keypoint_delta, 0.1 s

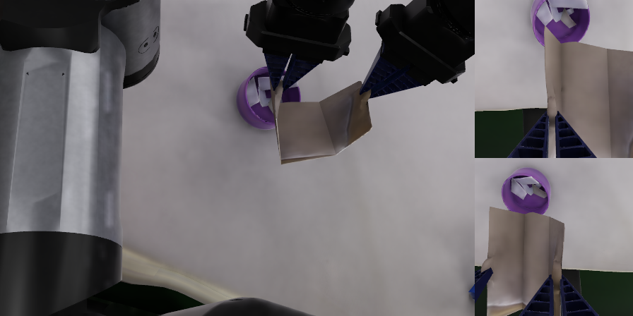R 393 623 202, -21 94 -27, 91 9 -40, 9. L 280 653 208, 13 92 -37, 97 -19 -14, 9. Camera 840, 32 94 15, 95 -32 0

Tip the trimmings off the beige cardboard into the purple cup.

R502491499509502495493500502 L499491500489503501506499499
